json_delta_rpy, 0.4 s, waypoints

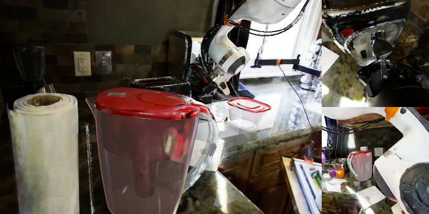R 550 -271 51, 63 31 -71, 44 -90 -1, 0. Camera 340 609 392, 32 -88 -36, -93 -36 5

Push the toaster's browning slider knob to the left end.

{"arm": {"position": {"x": -31.2, "y": 31.4, "z": 6.7}, "rotation": {"roll": -0.1, "pitch": 0.0, "yaw": 0.3}}}
